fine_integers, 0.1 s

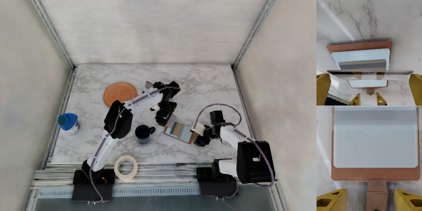R 201 -228 19, 19 42 -89, 91 -41 0, 49. L 297 -72 70, -13 -23 -97, 87 -50 0, 84. Camera -160 16 970, 51 -3 -86, -2 -100 2
20110,-22787,1949,-23688,-15386,-5777,4854,29659,-7245,7040,25854,14970,-3412,8418

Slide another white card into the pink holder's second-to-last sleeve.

20516,-22766,1973,-23781,-15338,-5941,4958,29665,-7255,7047,25858,14972,-3415,7854
